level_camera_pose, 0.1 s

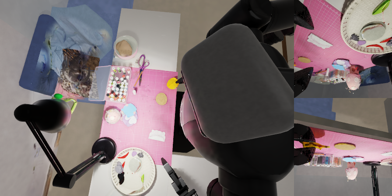R 195 841 266, -90 34 -27, -32 -94 -11, 9. L 88 770 -184, -47 58 67, -33 -82 47, 85. Camera 882, 0 98 19, 100 0 0
R549710316410534473468406489009 L522693204453558567467418547085

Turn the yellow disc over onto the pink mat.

R546701316413541473461409487000
